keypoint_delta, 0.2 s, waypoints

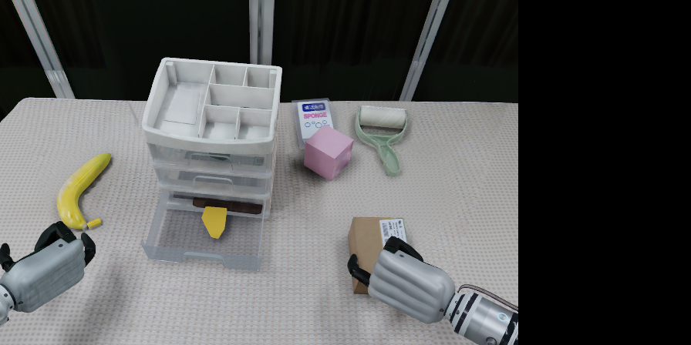R 220 638 328, 8 80 60, -98 -4 19, 106, tips -23 66 141, -31 158 141, -33 83 87, -45 85 69, -60 80 59. L -327 606 344, -47 40 79, 87 32 37, 99, tips -9 70 140, 5 157 147, 14 81 85, 30 86 76, 47 84 69. Camera 714, 1 78 63, 100 -1 0

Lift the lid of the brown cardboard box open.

R497512503494500501503498498 L500500500505502502495498498t500500500i500500500
